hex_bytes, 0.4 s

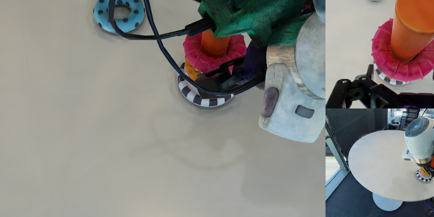R 97 479 311, -31 82 48, 84 1 54, 88. Camera 575, 0 89 45, 100 0 0

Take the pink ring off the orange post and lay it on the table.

8008008008067FB806760
